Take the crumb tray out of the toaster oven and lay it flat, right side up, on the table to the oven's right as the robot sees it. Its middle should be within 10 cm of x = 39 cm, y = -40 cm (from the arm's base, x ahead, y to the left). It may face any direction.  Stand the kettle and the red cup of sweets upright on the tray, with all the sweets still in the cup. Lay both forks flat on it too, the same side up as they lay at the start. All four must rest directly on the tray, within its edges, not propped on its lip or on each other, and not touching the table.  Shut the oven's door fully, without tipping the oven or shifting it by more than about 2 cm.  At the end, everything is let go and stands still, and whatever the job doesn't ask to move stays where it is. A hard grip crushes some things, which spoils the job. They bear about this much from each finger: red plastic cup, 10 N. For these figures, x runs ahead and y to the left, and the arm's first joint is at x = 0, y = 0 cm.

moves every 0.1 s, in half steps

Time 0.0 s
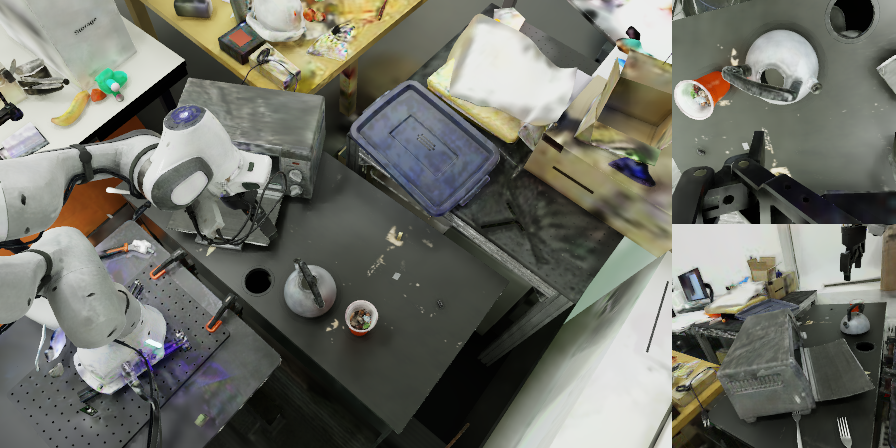C562 R460750379527596491441524577089e353649316

R501506496502522512500
R502514490506542522500
R505518487507564535500
R512520486509574542500
R518520488509582547500
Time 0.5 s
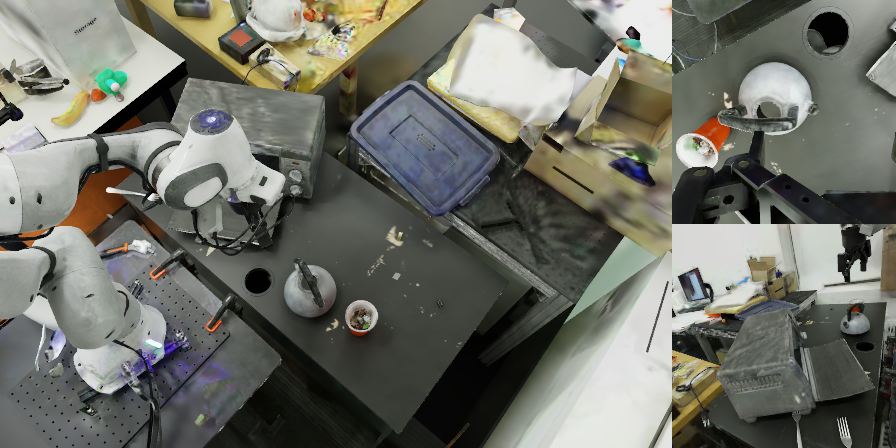C562 R458753376509599491464512593089e359647320

R519522490510586549500
R519522490510588551500
R516520491510590551500
R516518491510590551500
R518516492510590551500
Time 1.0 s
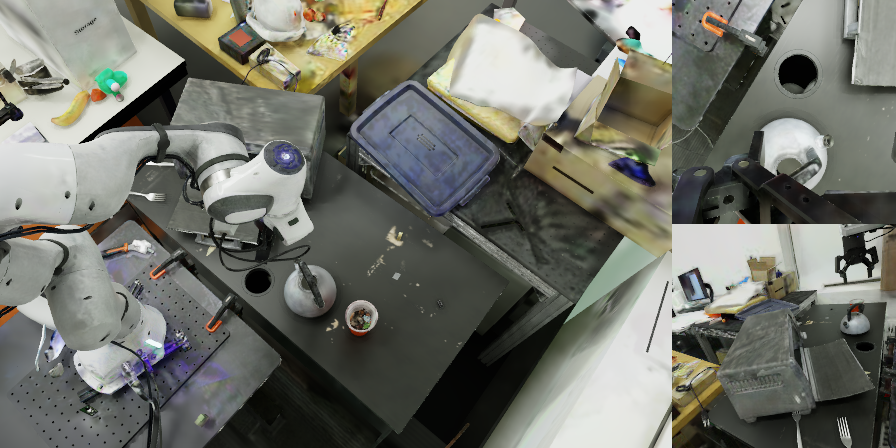C562 R459758373476597504518500598089e374643328

R519514490513588548500
R522514489515584545500
R525512486519582540500
R526508484522582537500
R526506483526582532500
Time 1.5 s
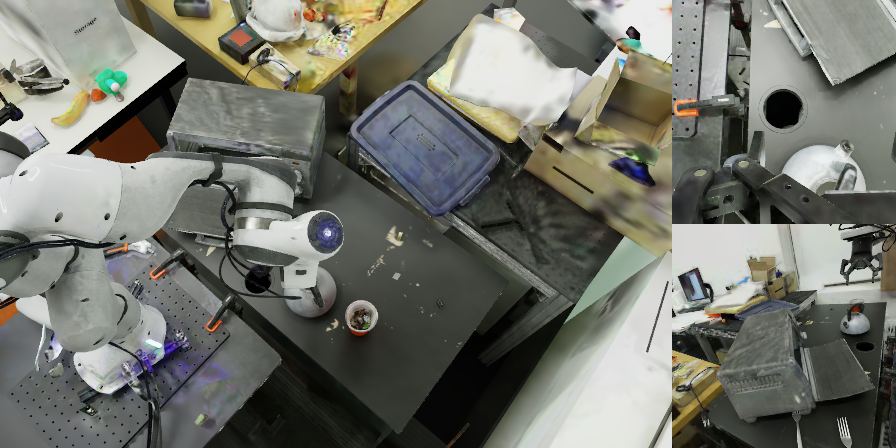C562 R462762371463588530562500578089e385643331

R530502480529582529500
R530502478532582523500
R529502475535582520500
R533502472537584515500
R537504467537586510500
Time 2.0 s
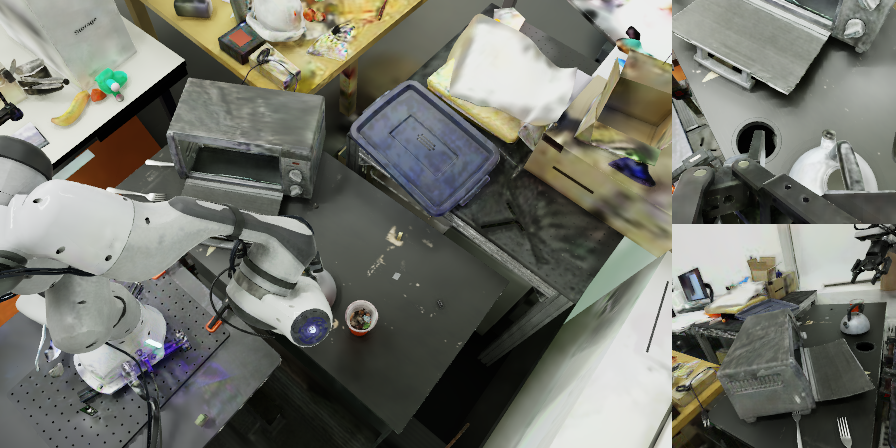C562 R470763365479571567595499531089e388644328

R540504464538588507500
R538502464540590503500
R539498462540588501500
R538496459541586499500
R547492448535576499500
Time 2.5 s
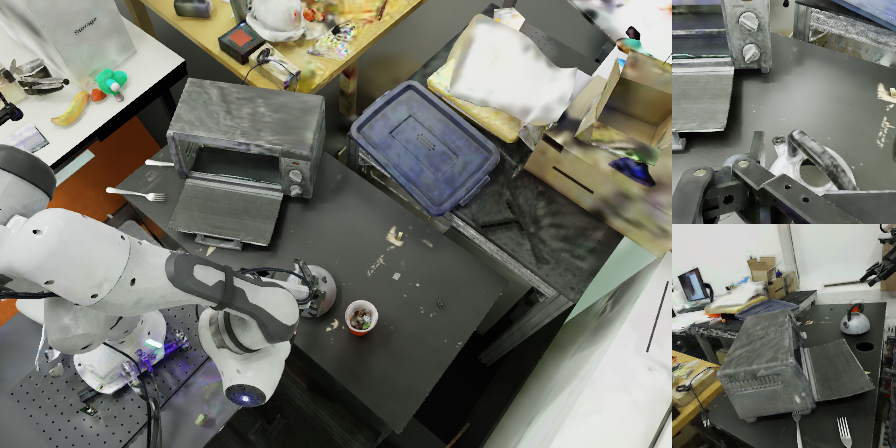C562 R479765358521551583597502475089e387644325

R556490436530566499500
R574490418522550500500
R590496405514538501500
R603504393509522504500
R615514384506512507500
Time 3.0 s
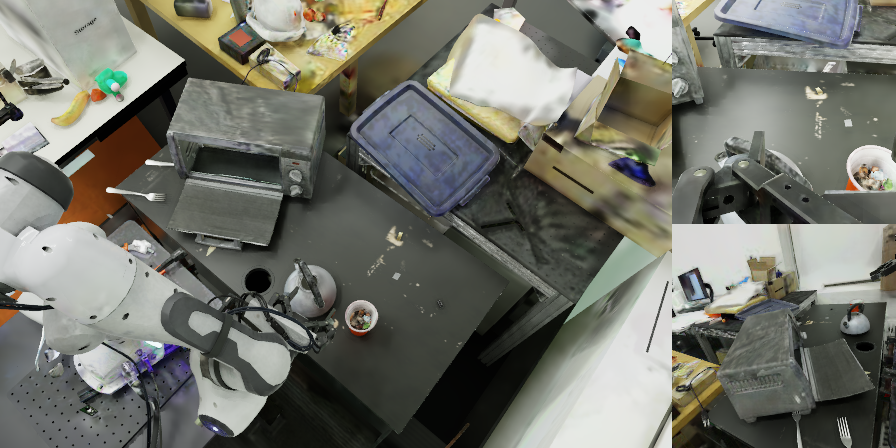C562 R492763343545541579586506449089e394645324

R605550398503504503500
R594584415502500501500
R565622446501494496500
R543646468500490489500
R526640483500490489500
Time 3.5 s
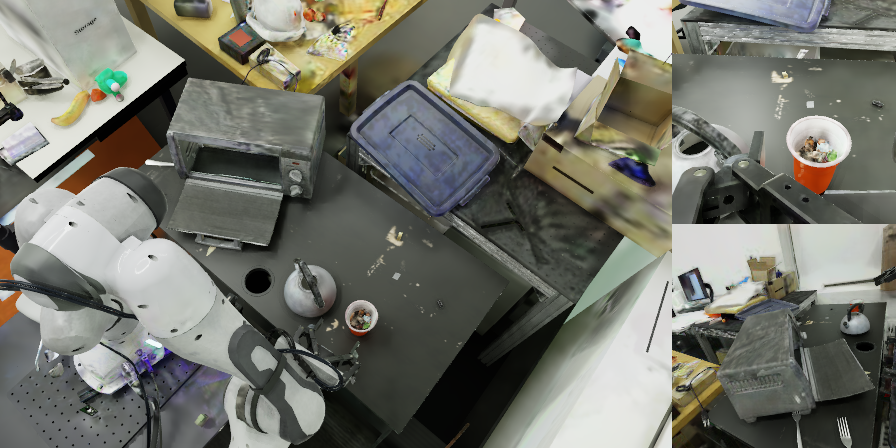C562 R503778330546540580586504449089e420655327

R522624489501492487500
R518578492501494492500
R518536492501496492500
R520506493502498494500
R519488495502500494500
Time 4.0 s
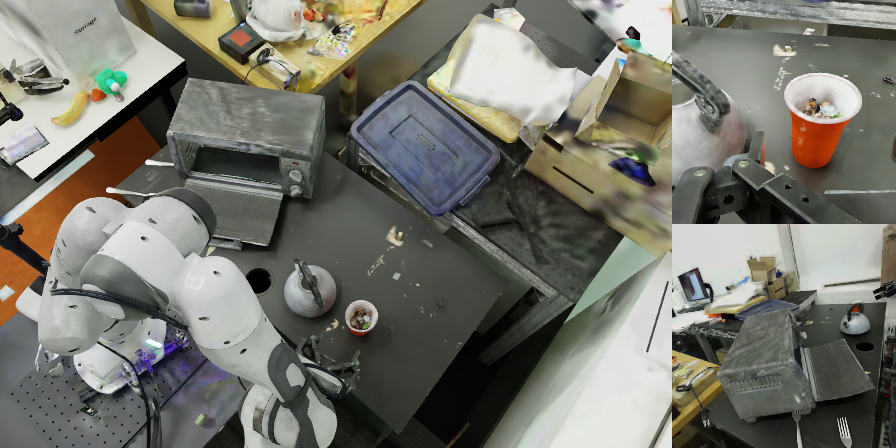C562 R504792330544539581588502452089e434665327

R515486495
R512488496
R508490497
R505494498
R502496501
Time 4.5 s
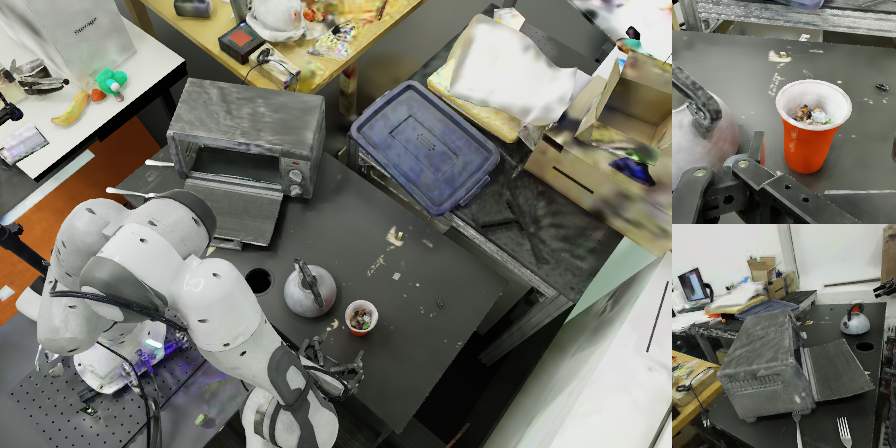C562 R506790329545538581588500452089e434665326

hold
hold
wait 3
R502530505
R505558509
R509590516
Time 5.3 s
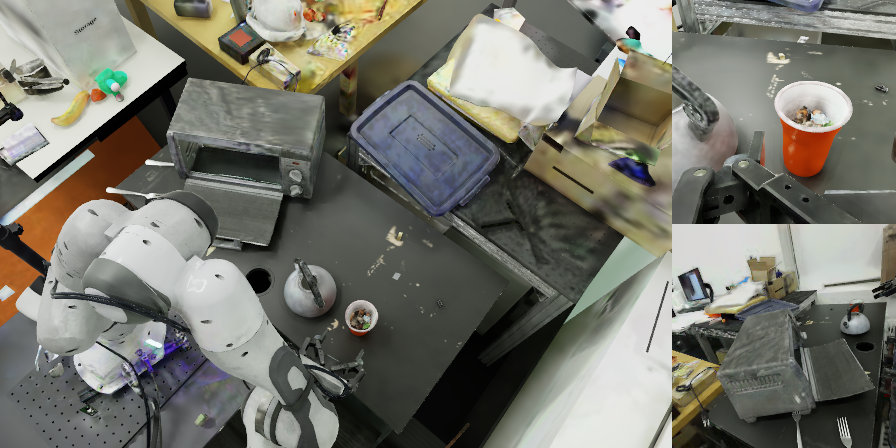C562 R507792330546537581587500451089e436667326

R513614520
R522614532
R529606542
R534586550
R536568555
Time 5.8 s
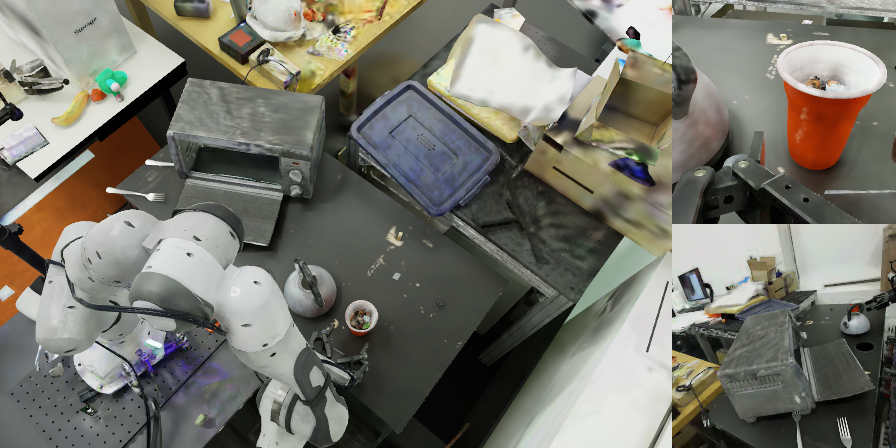C562 R510808339546535582587500451089e445678327

R536550551
R533540548495500502500
R525530536494500504500
R517528528494500504500
R510526517494498504500
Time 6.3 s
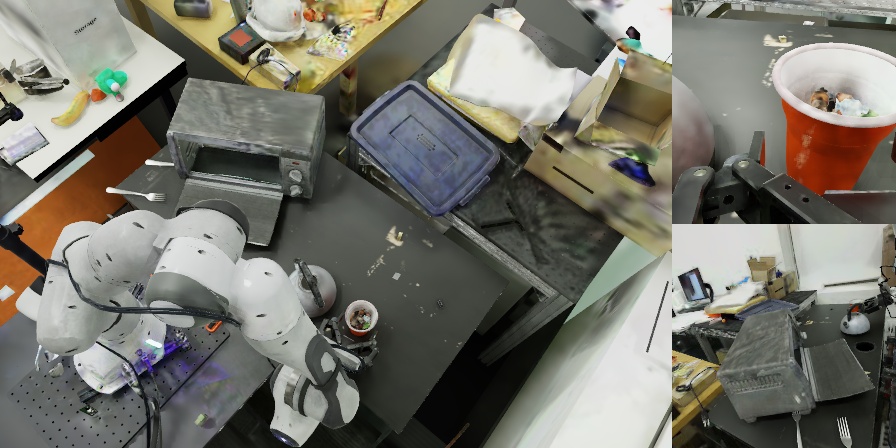C562 R516811347546535582587500451089e447681330

R508524512494500504500
R504524506494500504500
R501524503494500504500
R499524502495498507500
R500524500495498507500
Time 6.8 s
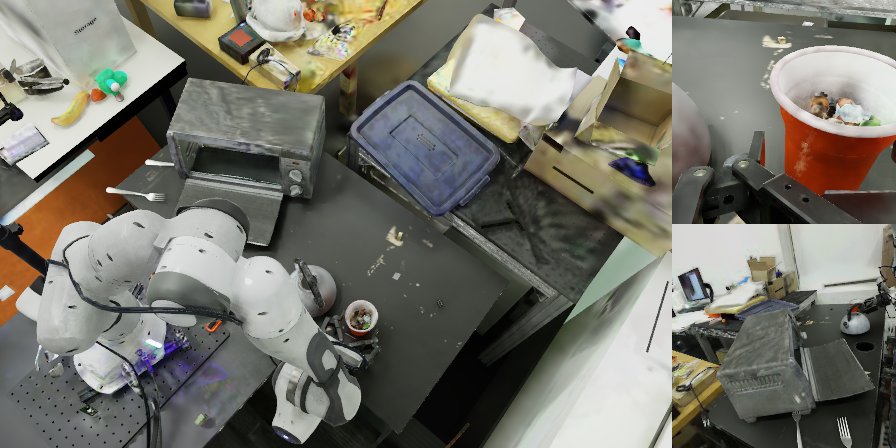C562 R517812348546535582587499451089e448681331

R499522502495498507478
R497522501495498507478
R497518501496500505482
R497514501497500503492
R500494500
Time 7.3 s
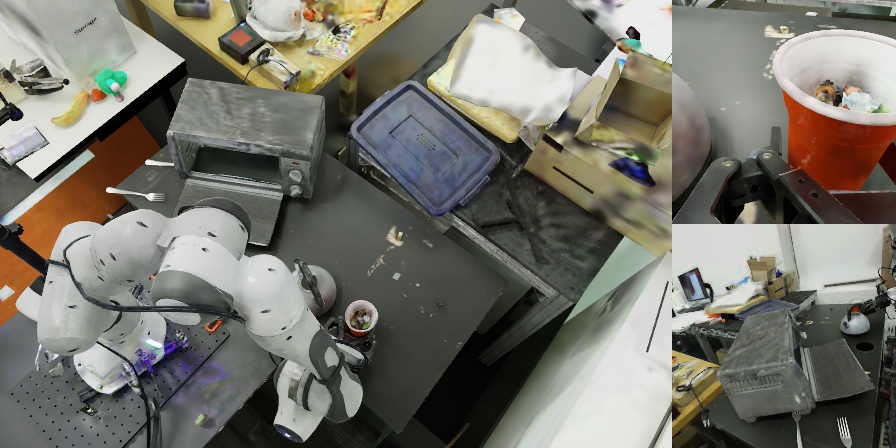C562 R516814348545537581587500451067e448682331

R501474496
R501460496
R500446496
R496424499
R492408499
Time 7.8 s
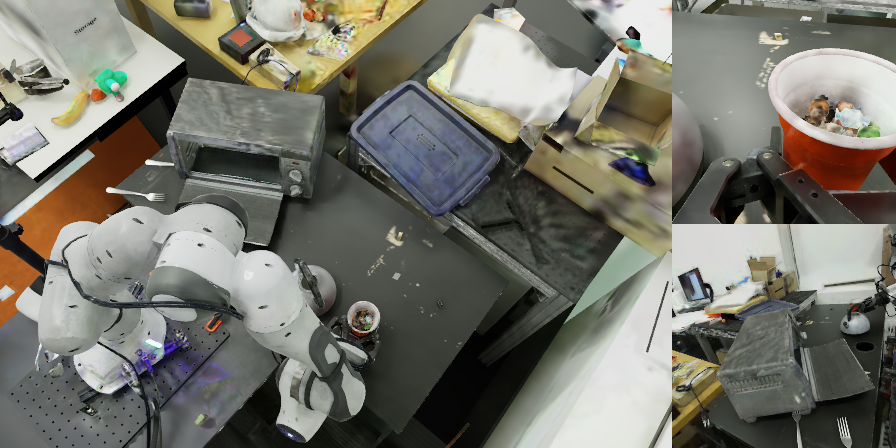C562 R519810348546537581587500451067e446679332

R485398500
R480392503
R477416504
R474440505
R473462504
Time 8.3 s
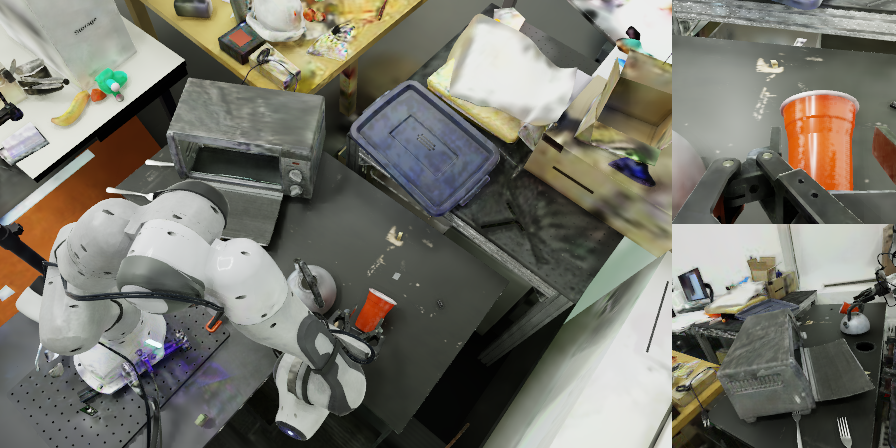C562 R520798348546537580587499450067e440671332

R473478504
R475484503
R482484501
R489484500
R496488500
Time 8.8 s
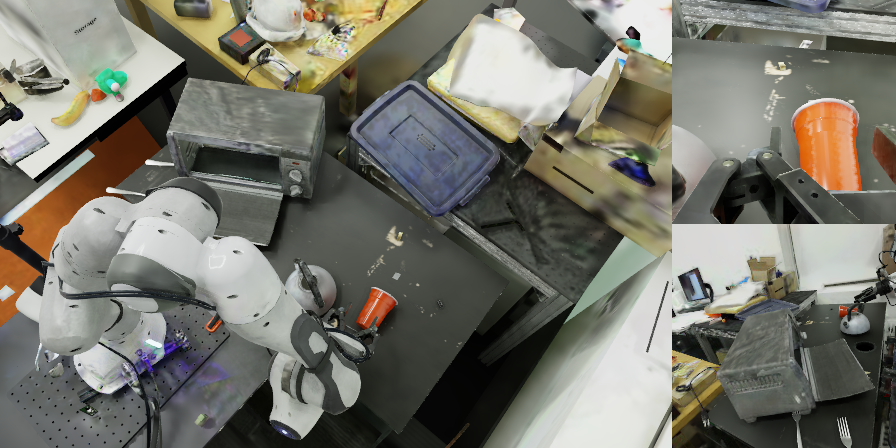C562 R516796348545538581587500451067e438668332

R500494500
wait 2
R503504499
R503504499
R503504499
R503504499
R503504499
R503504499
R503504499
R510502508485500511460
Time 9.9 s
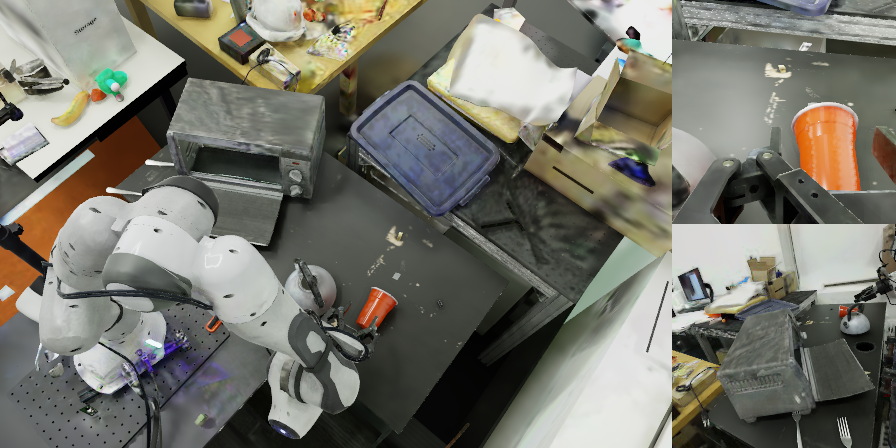C562 R516796348545538580587500451066e436667333

R517500516468500520460
R526490527455500527460
R532472539450500529460
R531464540447502530466
R529464535447502530476
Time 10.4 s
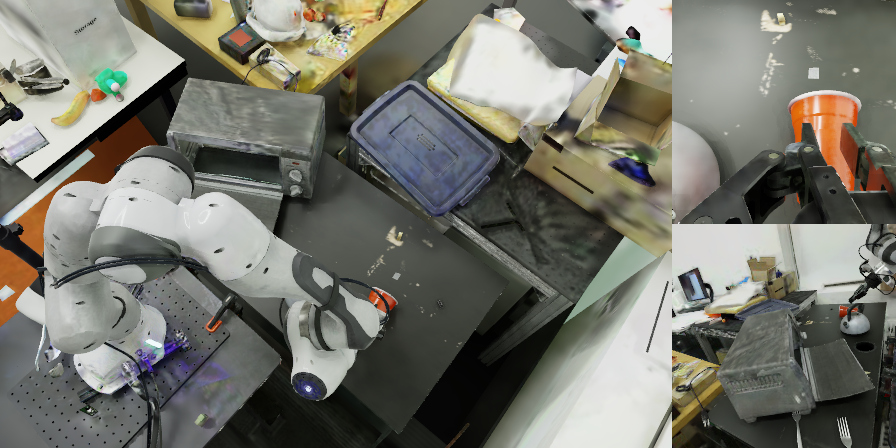C562 R521796352534569564588500452019e429661342

R527472530447504530486
R526478526446504532500
R527486524444506532500
R527490524444506532500
R526498526447506530500
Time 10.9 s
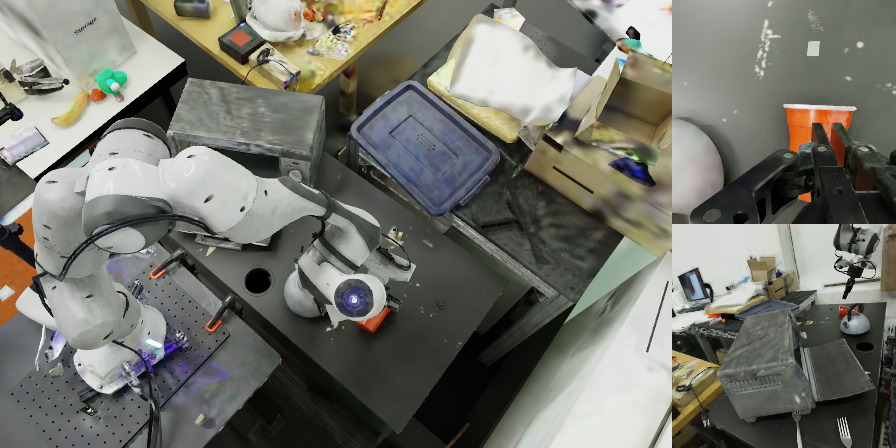C562 R525791358517593533588500452010e424659352

R526506521446506532500
R526518517444506533500
R525526514443504535500
R525532512440504536500
R528534511438504536500
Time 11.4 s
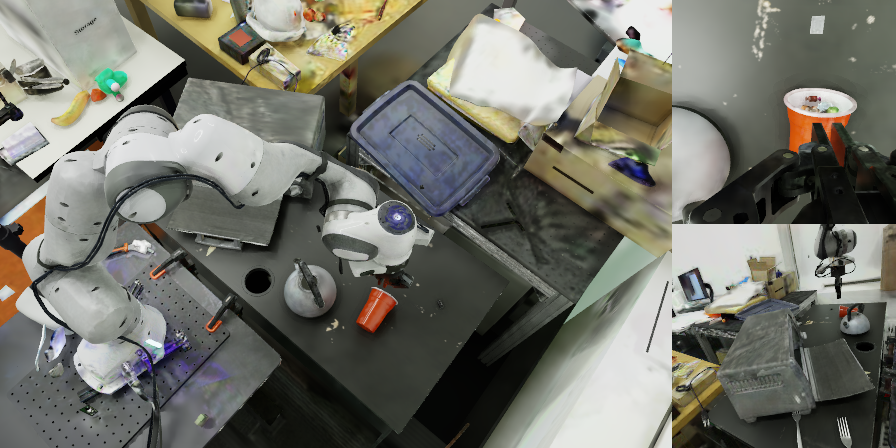C562 R528791364499600499587500451010e426666366

R527538509438504538500
R527540509436504537500
R527542509436504537500
R526542510434502536500
R526540510438502536500
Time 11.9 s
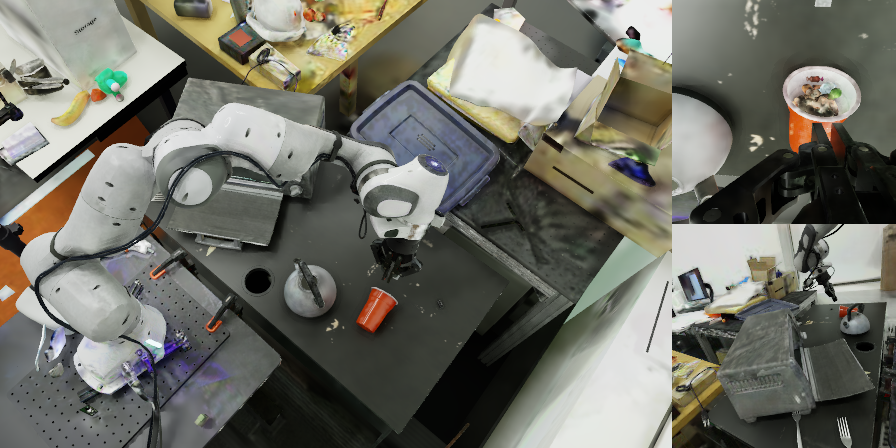C562 R530794367480592466586500450010e434684379

R526540510441502535500
R523536503460502525500
R523532501476500516500
R515522500491500512500
R505510498496502509500
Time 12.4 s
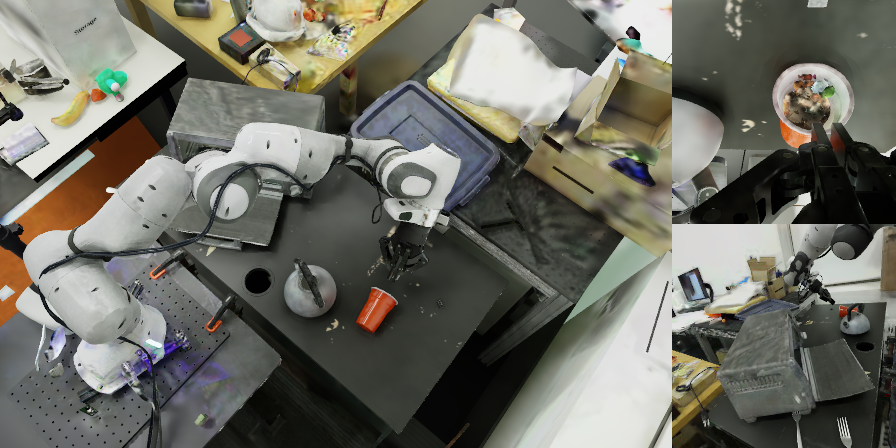C562 R534799369471577444587497450010e443708381

R498504495501504509500
R493504495501504507500
R494508500502502505500
R493510501
R494508504
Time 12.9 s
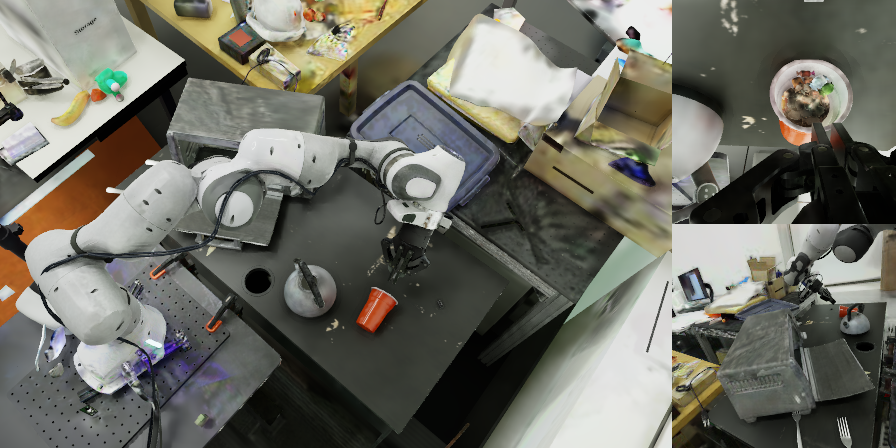C562 R534799368468576444586499449010e445710379

R494506504
R497502503
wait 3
R497514497
R497530492502502501500
R494546489
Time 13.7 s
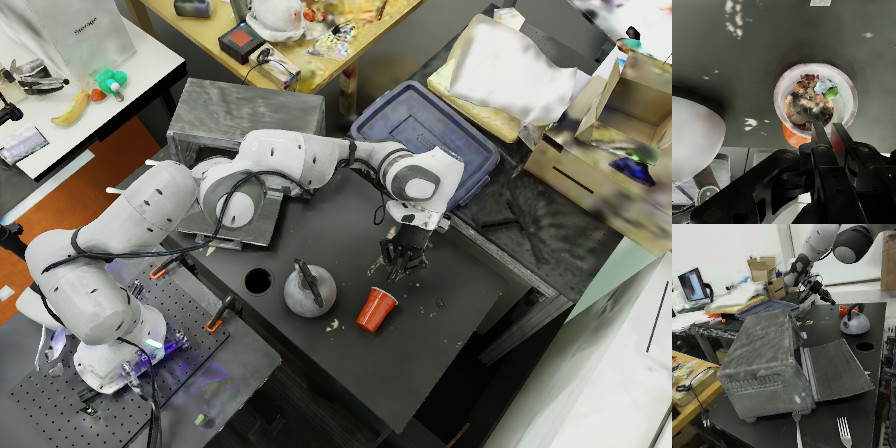C562 R533800368467576444586499449010e445711379

R493558484
R492554482
R491546479
R487536480
R485530479
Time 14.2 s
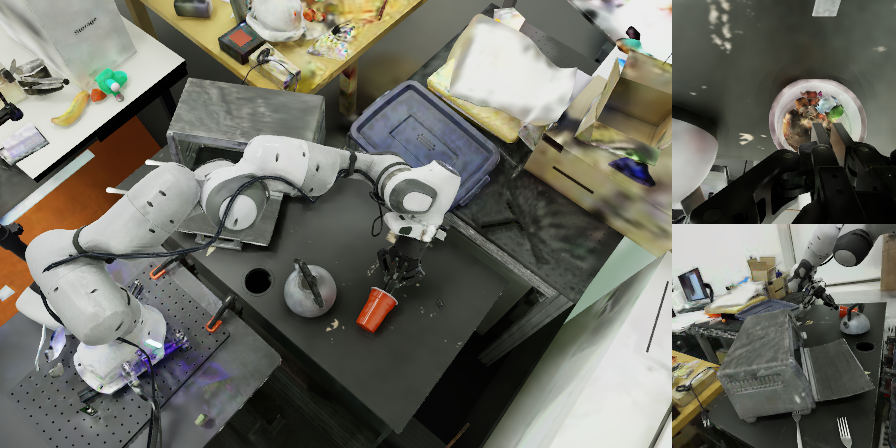C562 R532809364466575444586500449010e446714379

R483524483
R482518486
R483510493
R484504496
R486500499
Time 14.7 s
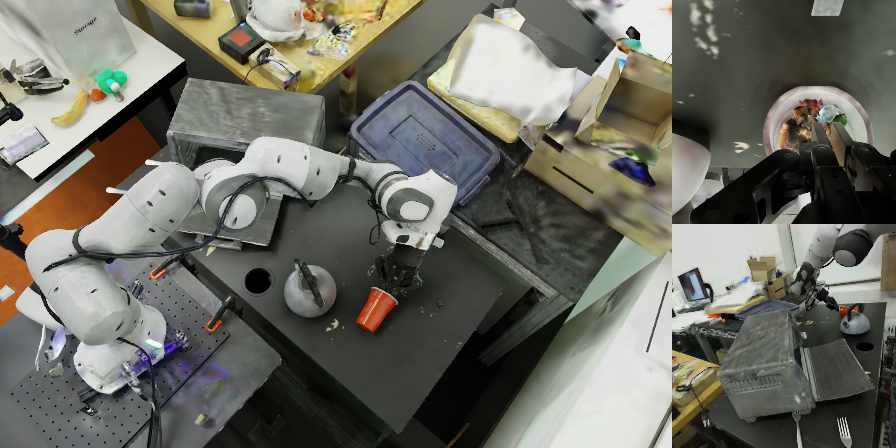C562 R531813361466575443586500449010e445713380

R487496501
R488494502
R490492503
R490494503
R488494502
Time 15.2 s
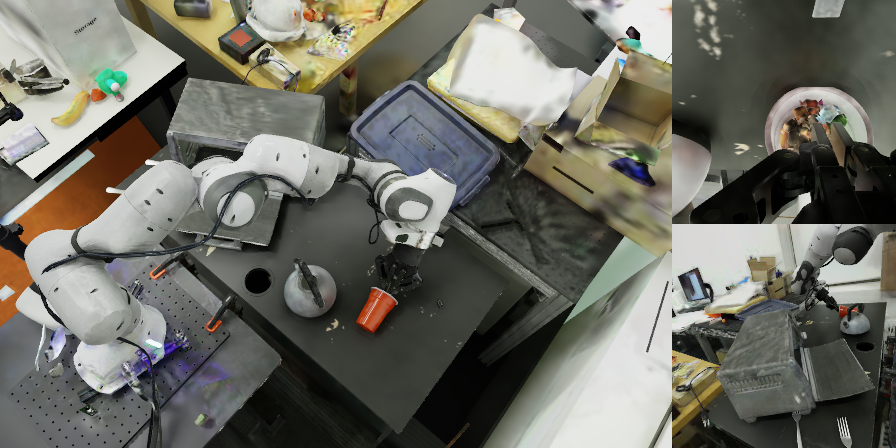C562 R531812362467576444586499449010e445712380

R486498497
R490502494
R493504491
R499504493
R501504496
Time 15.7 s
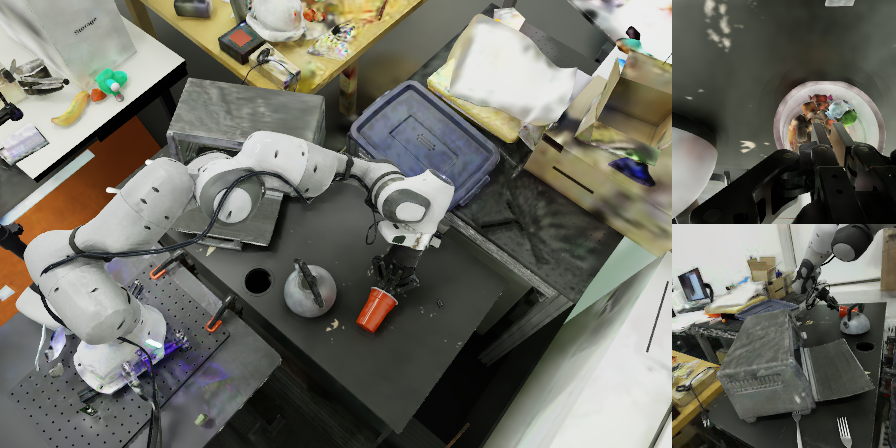C562 R529812361467577445585500448010e444709381

hold
R504500501
R504500501
R504500501
R504500501
R504500500
R504500500
R504500500
R504500501
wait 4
R501504498
R499498493
R496492490503502499500
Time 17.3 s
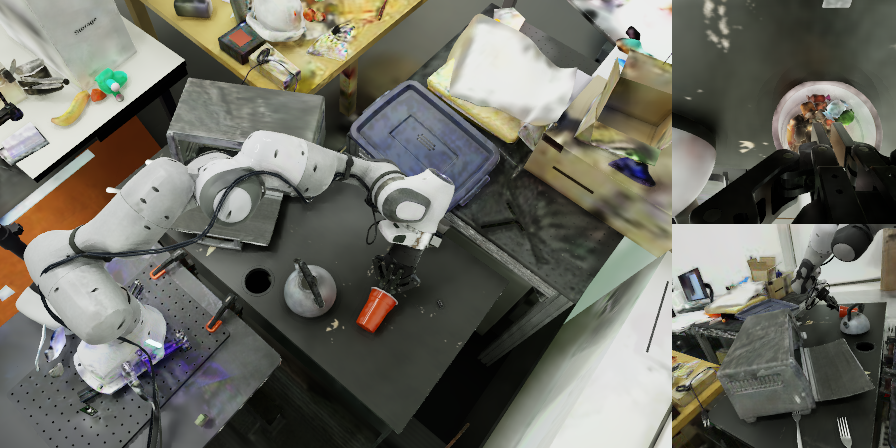C562 R529812361467577445586500448010e444709381

R491484484505502498500
R488480480508502497500
R480472479513500494500
R472466478516500491500
R463460479519502490500
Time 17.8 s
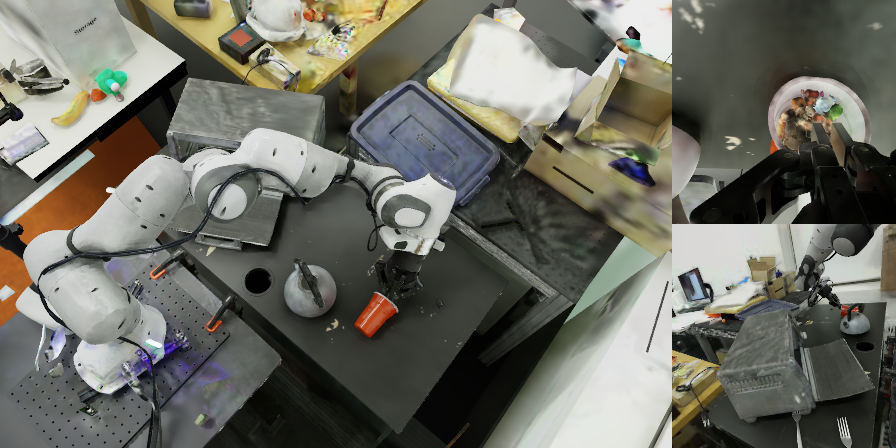C562 R531809357470580448586498449010e443704380

R455458478521502491500
R447460477523502492500
R444464473525502491500
R442470473525502491500
R439474474525500491500
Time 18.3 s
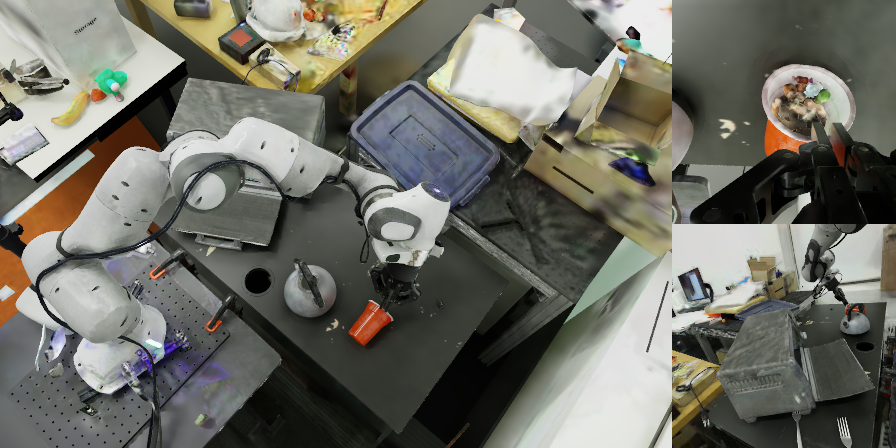C562 R529804351475586456585498448010e438691379

R441478476525500491500
R440482478523500492500
R441484481523500492500
R443486481523500492500
R445490482523500490500
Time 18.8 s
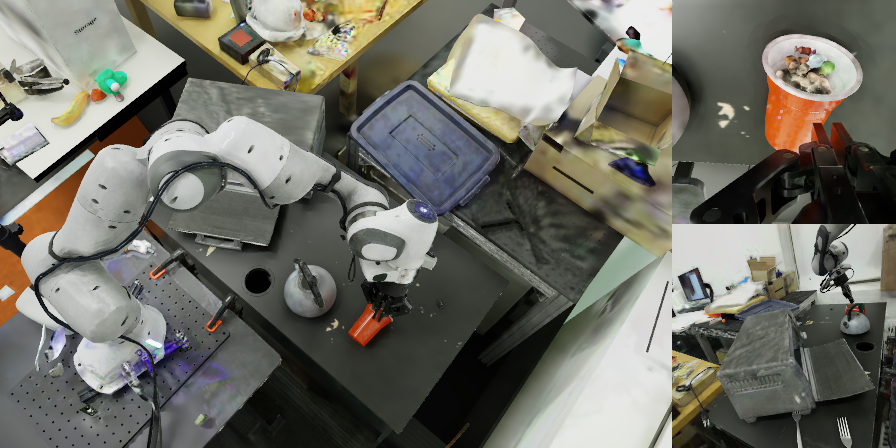C562 R524801344481592467585499448010e433679374

R445490480523498490500
R445494480523498490500
R445496480523498490500
R447498481523500490500
R452500481523500490500
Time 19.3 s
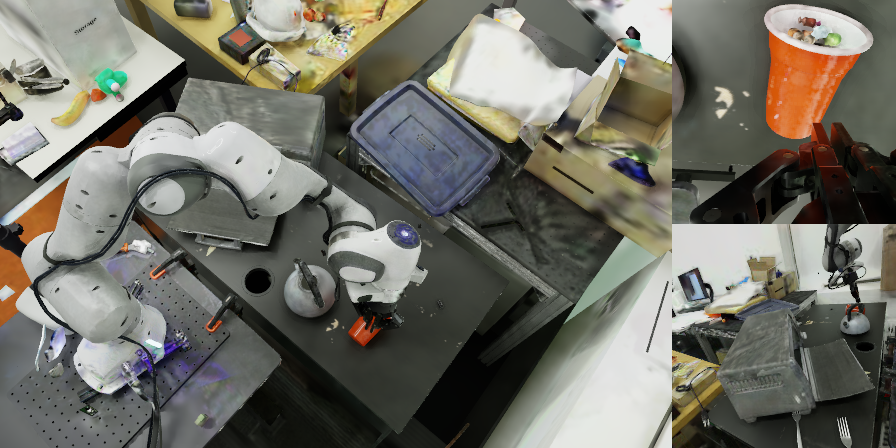C562 R520802337487596476585498448010e430672369

R457498489521500491500
R462498498517498494500
R468496509515498495500
R474496517512498496500
R477496521510498497500
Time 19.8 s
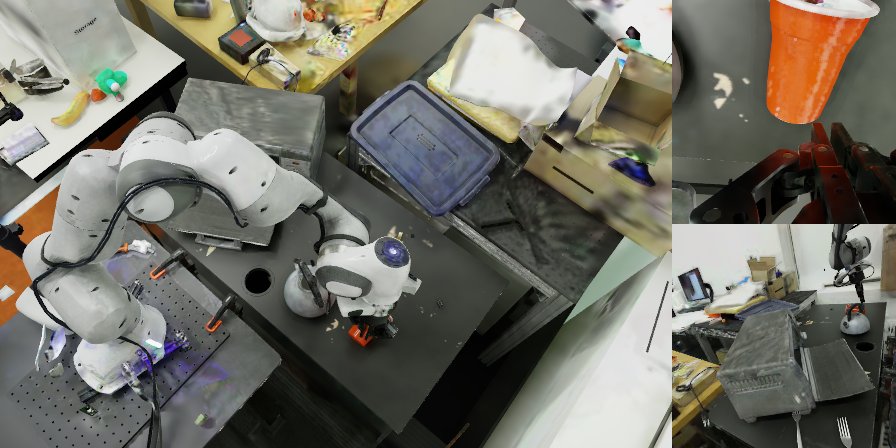C562 R517802334490598481585499447010e429668366

R479496520509498499500
R480496518509498499500
R480496518507500499500
R483496515507500499500
R487494510
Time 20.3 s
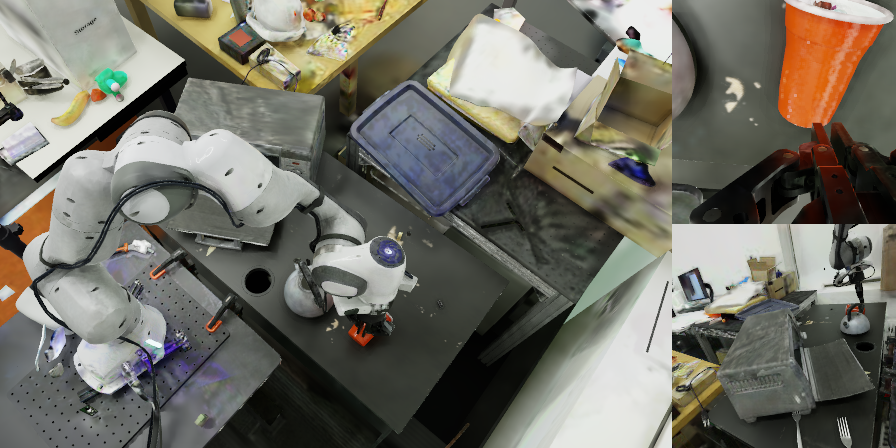C562 R515802336491598484585500448010e427666364

R494496504
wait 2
R501502496
R501504496
R503504497
R503504497
R503502497
R502502494
R502502494
R504502495
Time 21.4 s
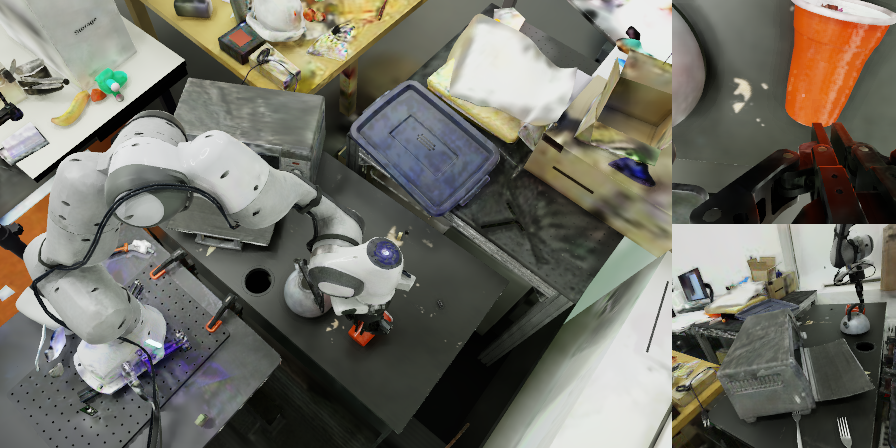C562 R514801337491599486585501448010e426665363

R503504497507504492540
R503506499519506484540
R497506503531510476540
R489502506541512473540
R486492509544512470540
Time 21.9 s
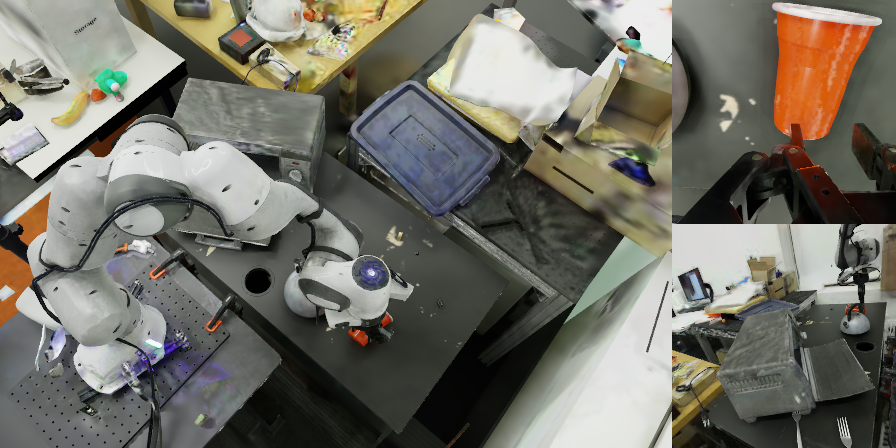C562 R516805335502600498583497444046e427664358

R484484513546512471540
R483480515547512469536
R485478516545512468527
R486480514542512470517
R487482512540512469508
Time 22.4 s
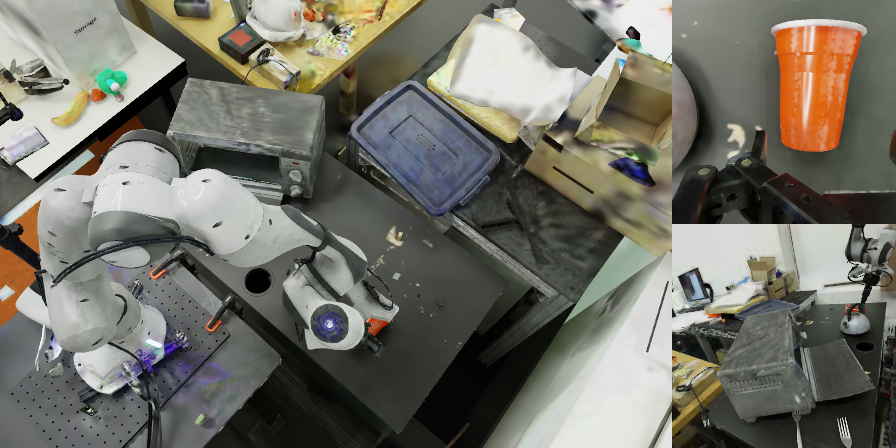C562 R515805336522595524578498437086e427660345

R492490514540512471500
R498498516537512472500
R509518527534508475500
R517534533530508478500
R525548536524506484500
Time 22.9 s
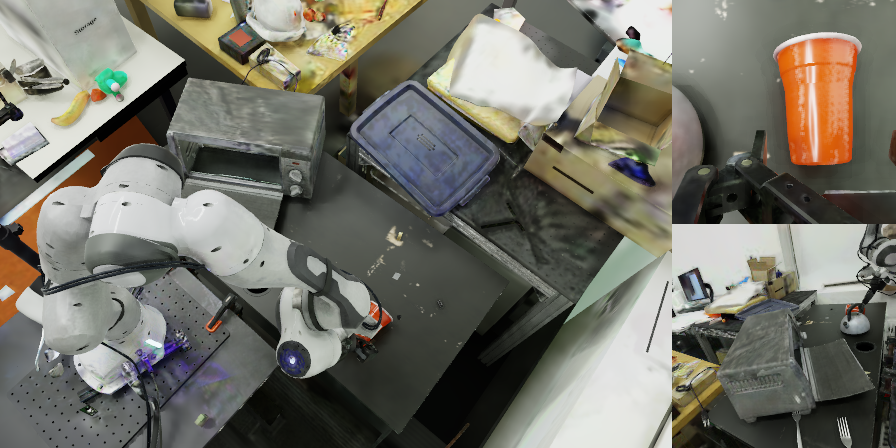C562 R514807339538583540573499432086e429660339

R532558534517504490500
R537558532511504494500
R540556529506502496500
R538546524506502496500
R533538520503502497500
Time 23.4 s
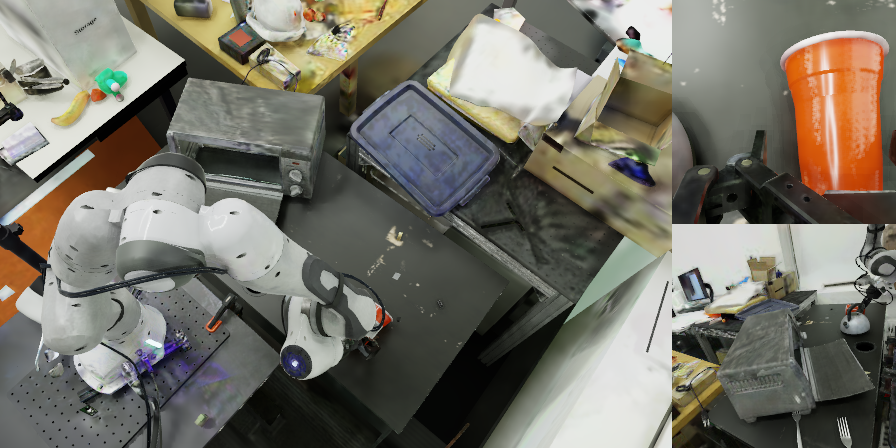C562 R518816344540580544573500432086e436667340

R527528513503504497500
R524520510503504497500
R519512507503504497500
R517508507
R515506506
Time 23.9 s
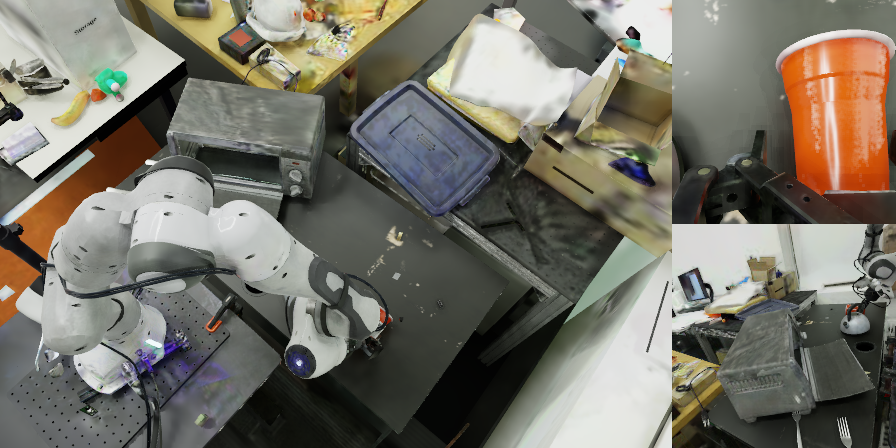C562 R519819345541580544573500432086e438669340

R513504505
R511504504503504497481
R511504504503504497481
R509506506503502499484
R507506505503500499495
